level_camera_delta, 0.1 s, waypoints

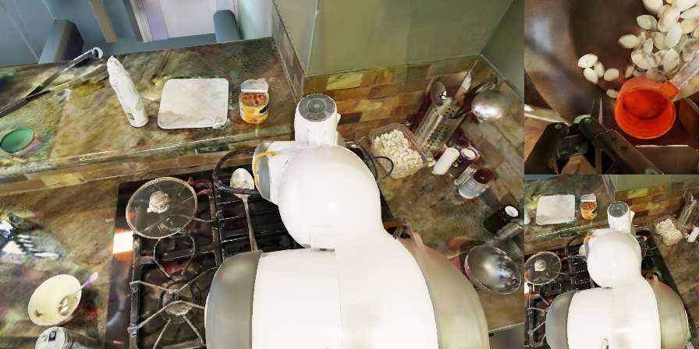R 146 724 547, 13 95 29, -94 20 -26, 74. Camera 814, 0 81 59, 100 0 0

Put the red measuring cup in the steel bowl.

R500500500499500500460
